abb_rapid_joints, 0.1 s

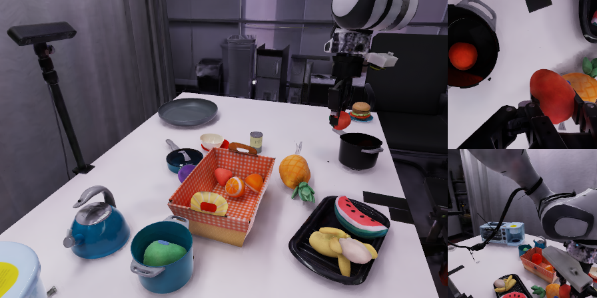R joints -21 18 -16 -124 20 132 -30, 441 -292 176, -1 20 -98, 36 91 19, 36. Camera 503 503 511, 27 -82 -50, -95 -31 0
MoveAbsJ [-21.2,17.9,-15.8,-123.7,19.6,132.3,-29.7], vmax, fine, tool0;
g_MoveTo 35.9;

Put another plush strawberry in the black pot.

MoveAbsJ [-25.8,19.0,-19.7,-123.6,21.0,132.9,-28.4], vmax, fine, tool0;
g_MoveTo 0.0;
